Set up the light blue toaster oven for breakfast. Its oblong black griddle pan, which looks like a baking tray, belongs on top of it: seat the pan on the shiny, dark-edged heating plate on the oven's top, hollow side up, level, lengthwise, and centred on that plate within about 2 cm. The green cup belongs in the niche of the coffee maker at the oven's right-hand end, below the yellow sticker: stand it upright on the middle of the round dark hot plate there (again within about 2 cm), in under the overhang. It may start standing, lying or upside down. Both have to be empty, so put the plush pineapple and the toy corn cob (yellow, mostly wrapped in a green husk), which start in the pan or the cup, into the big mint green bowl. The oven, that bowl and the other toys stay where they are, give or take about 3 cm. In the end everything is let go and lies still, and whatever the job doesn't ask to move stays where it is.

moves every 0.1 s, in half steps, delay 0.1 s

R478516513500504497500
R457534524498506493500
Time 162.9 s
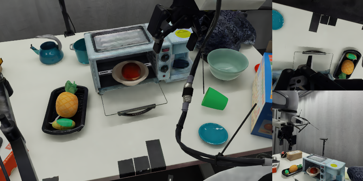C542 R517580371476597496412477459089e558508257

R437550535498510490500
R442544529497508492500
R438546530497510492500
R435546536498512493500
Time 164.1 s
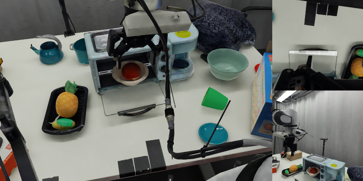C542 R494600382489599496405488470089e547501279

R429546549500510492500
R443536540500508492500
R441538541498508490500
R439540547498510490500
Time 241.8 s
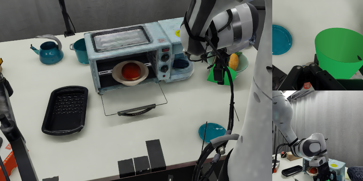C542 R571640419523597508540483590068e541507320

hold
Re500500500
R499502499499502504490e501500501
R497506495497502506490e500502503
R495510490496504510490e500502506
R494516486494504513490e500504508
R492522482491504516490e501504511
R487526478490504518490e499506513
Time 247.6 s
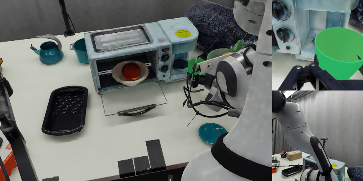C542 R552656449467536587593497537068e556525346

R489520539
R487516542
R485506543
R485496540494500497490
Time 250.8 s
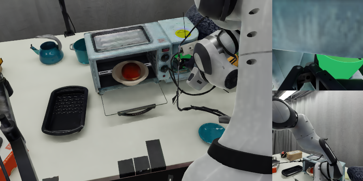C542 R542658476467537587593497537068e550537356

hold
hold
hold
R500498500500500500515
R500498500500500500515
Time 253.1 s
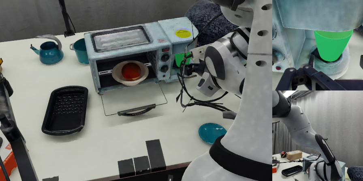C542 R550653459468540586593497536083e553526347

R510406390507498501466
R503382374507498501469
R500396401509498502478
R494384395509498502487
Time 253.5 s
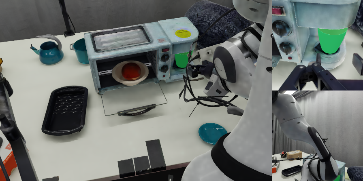C542 R552644446467541585593497537052e553516336

R493380389509498502500
R492372374506500503500
R496396400506500503500
R498424431
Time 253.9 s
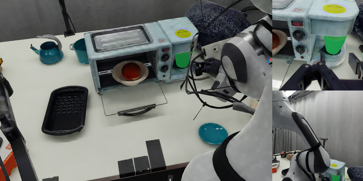C542 R551633435467540586593497538048e552508322

R499452459
R500476476
R502486486
R504488490
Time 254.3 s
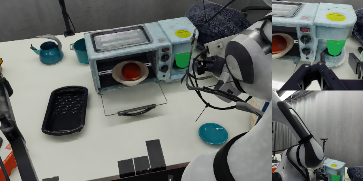C542 R550626429466538586593497537048e550504312

R503486494
R501486496
R499488499
R496494499
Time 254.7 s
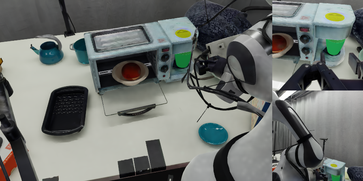C542 R551625428467538586593497537048e550503311

R494498500
R496500502
hold
hold
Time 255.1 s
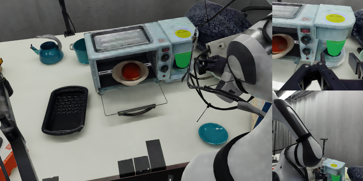C542 R551625428466538586593497537048e550503310

hold
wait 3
R497504500e500502503
R490506502499496499500e500502506
R479508500498490496500e499502507
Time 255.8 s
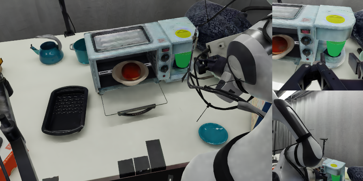C542 R551624428466537586593497538048e550503310

R466512499497484495500e498502511
R453516501494478492500e497504516
R441520500492472490500e495506520
R429524501492466488500e494506524
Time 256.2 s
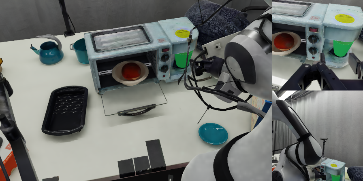C542 R545625427460539583589495545048e550503310

R421528501489460485500e492508530
R415534502489456482500e489510536
R412540499487452478500e488512540
R412546496489450474500e485514543
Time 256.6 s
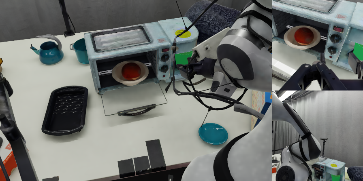C542 R531628423443545569574491567048e548504312

R415548493489448471500e482514543
R416550489490446467500e481516545
R419552489491442465500e478516545
R420552487492440461500e476518545
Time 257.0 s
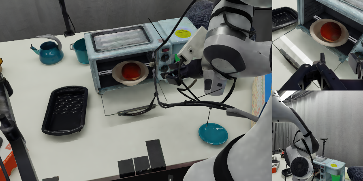C542 R518633419433555550553487584048e546504315

R421554489494438459500e471518547
R424554488498438458500e469520547
R427552491501436457500e466520547
R430552494505436456500e461522546
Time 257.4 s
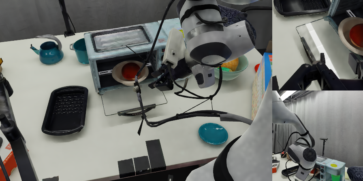C542 R505639413432569524518484597048e543506318

R433550499508434456500e460524545
R434546505510434456500e458524543
R434542511513434455500e454526542
R433540518518434457500e453526541
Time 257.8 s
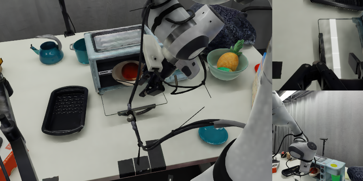C542 R495644409444583503479482596048e538508322

R432536522520434459500e451526537
R428532527522434461500e449528535
R427528531525436463500e449528532
R421526534526438465500e448528531
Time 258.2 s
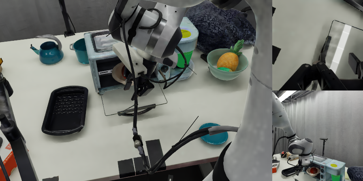C542 R485648408466594492439484578048e532510325

R415522534528438469500e448528528
R410518535528438472500e448528525
R407516535528440474500e447528523
R404512532530442476500e449528521
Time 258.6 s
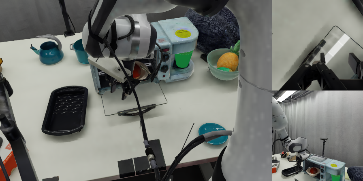C542 R474650409485599497415489552048e526513327

R401510529529444480500e450528517
R401508527529448483500e451526515
R401508524526450486500e453526514
R403506521525454487500e454526512
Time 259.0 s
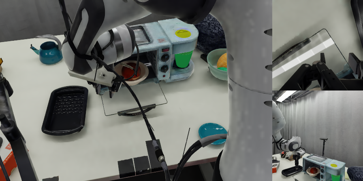C542 R462650410495600507404494525048e521515328

R406506518523456489500e458526511
R410506513522460490500e459524509
R417506512519464493500e462522509
R424506510517468496500e466520507
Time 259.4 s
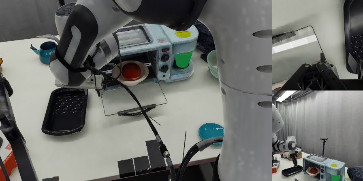C542 R453650410499599516400498507048e517516328

R433506509514474496500e469520507
R442506510513480498500e475518507
R454506510508486500500e478516507
R464506510506490503500e482514508
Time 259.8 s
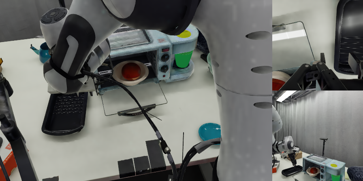C542 R447649410500598522400501496048e515517328

R469506510503492503500
R472506510503494503500
R474506511503494503500
R475508510503494503500
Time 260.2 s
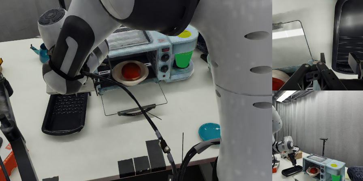C542 R445649410500597523400501495048e514518328

R479508508503494500500
R486506506
R492504506
R499500504
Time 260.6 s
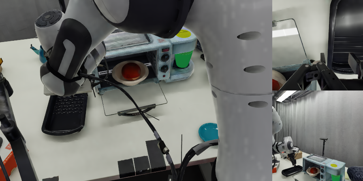C542 R442650411499597524400500493048e512519329

R503498503
R504498501
R504498498
R503498497
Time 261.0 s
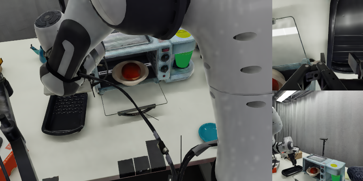C542 R442650412499597524400501492048e512520329

R501498496
R501498496
R503498497
R503498497
R503498497
R502526507
R499554516
R498556517
R495570517
R491570519
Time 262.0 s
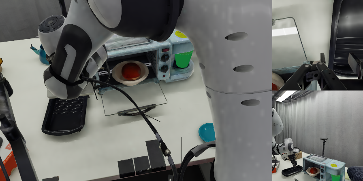C542 R443655412499597524400501491048e510522331

R488568519
R488550516
R488544513
R488538511
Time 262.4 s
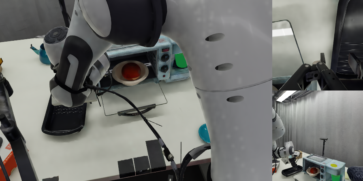C542 R443664414499597524401501490048e508526334

R489536509
R490534508
R490532508
R490530508
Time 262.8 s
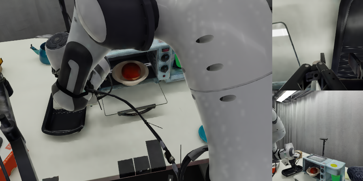C542 R443668414499597524401501490048e506529336

R490528508
R490528508
R493524507
R493518507
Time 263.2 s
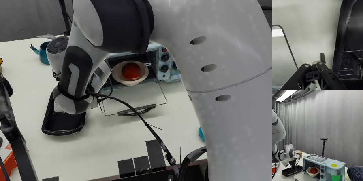C542 R443671414499597524401501489048e505531337

R493512507
R492508506
R492508506
R493508505
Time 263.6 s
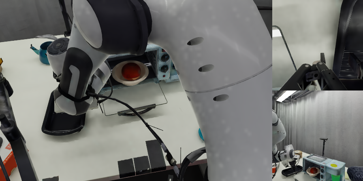C542 R442672414499597524400501490048e504532338

R497506503
R499504501
hold
hold
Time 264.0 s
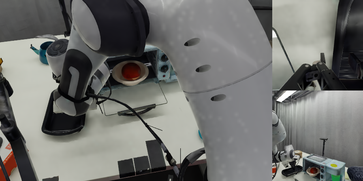C542 R442673415499597524400501492048e503533338

hold
hold
R501498499500500500460
R501498499500500500460
R501498499500500500460
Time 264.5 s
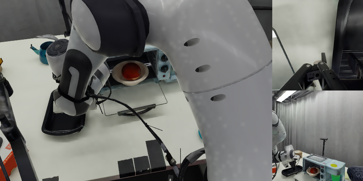C542 R442673415499597524400501492036e503533338

R501498499500500500465
R501498499500500500474
R501498499500500500482
R501498499500500500482
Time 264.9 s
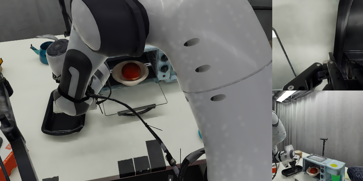C542 R442673415499597524400501492018e504532338

R501498499500500500482
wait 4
R500456500
R500414500
R500376500
R505350494
R508340488
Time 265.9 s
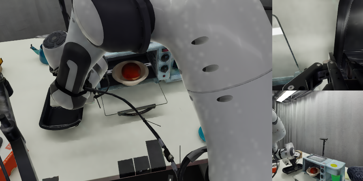C542 R440664417498596527400500493018e506529335

R512340484493498499490
R515344481492498500490
R513348479492496500490
R512352478492496500490
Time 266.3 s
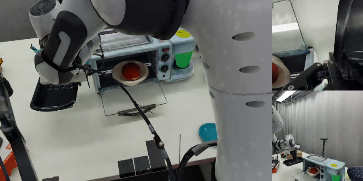C542 R440641418499596527400501494018e513519328

R510354480492496500490
R506352481492496500490
R502352486493496502490
R499392489493496502490
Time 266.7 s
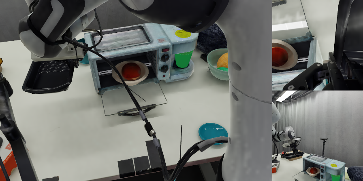C542 R441620418499596527400501494018e519512321

R498436490493494502490
R498474490492494500490
R497494492492494500490
R495496493492496500490
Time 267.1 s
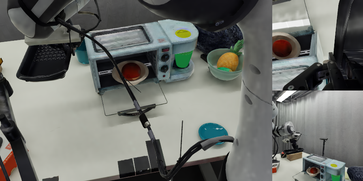C542 R442610417499596528400501494018e522509317

R494496492492496500490
R494494495493496502490
R494494500
R496496502
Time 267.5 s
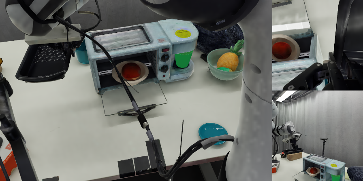C542 R441610416499597525400501492018e522509317

hold
hold
R497502500
R499502501
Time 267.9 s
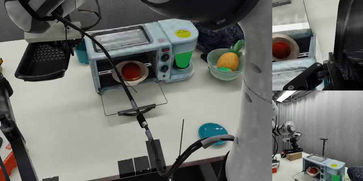C542 R441609416498597524400500492018e522509318

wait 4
R503500503500504500490e499500501
R509502511500512500490e499502504
R521504524499524501490e498506511
R533504538499540501490e497510519
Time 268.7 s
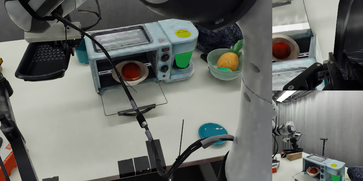C542 R442609417499597524400500494018e522510318

R545506551497552503490e494514527
R556508564497564503490e492518533
R565510572499574501490e491522537
R572510575499582501490e489524542
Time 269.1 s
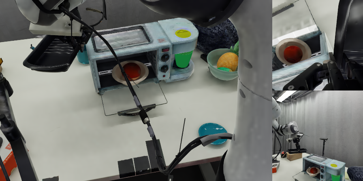C542 R451610425504598521403499523018e522511322

R576512577500588500490e491528546
R581510578501590499490e493528547
R583510575504590498490e493530547
R585510573505588497490e494530546
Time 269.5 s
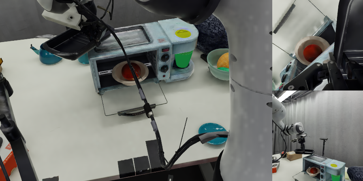C542 R464612435511598515422499563017e522515328

R584508568508586494490e494530543
R580508561508580494490e495530541
R574506556510572492490e495528536
R565504548508562491490e496524531
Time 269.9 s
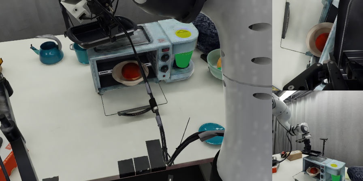C542 R475613443517598511450499587017e522518333

R552502538508548491490e496520526
R537500528508534491490e495516517
R522500520508520491490e496510510
R515498513507512493490
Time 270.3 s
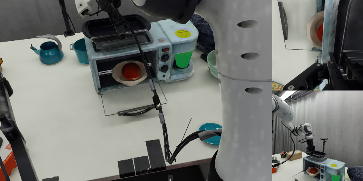C542 R482614447520598508472498596017e522520337

R510498509507508493490
R509498508505506494490
R509498508505504494490
R509498508504504493490
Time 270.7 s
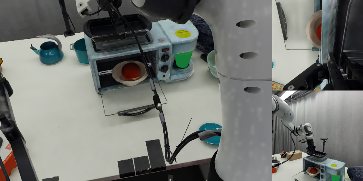C542 R483614448521597508474498596017e522521337

R507498507504504493490
R503500503
hold
hold
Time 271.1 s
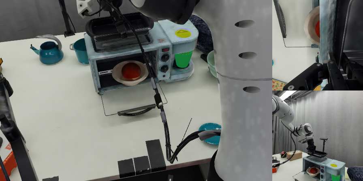C542 R484613449524597509475497597017e522521337

hold
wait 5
R501516501501498501490
R501530501
R503540503
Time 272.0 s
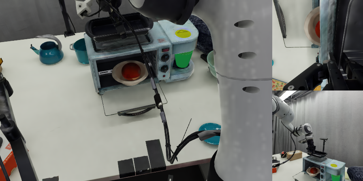C542 R484614448524597509475497597017e521522338

R502542504
R502540504504498504490
R503532503506498505490
R504528501506500505490
